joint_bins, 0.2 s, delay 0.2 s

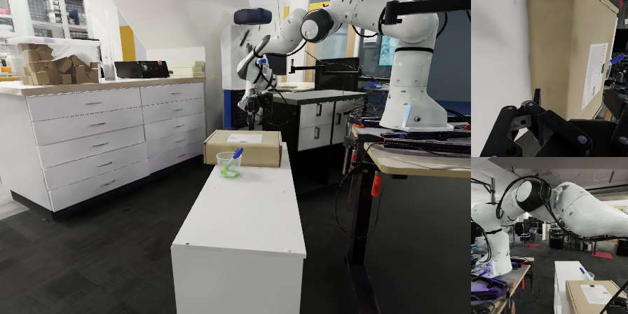R joints -24 70 -17 -65 54 89 -62, 570 -199 98, -7 79 -61, -4 61 79, 87. Camera 366 1119 388, 19 -93 -31, -98 -20 0

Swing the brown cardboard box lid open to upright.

132 123 128 118 130 132 126 254
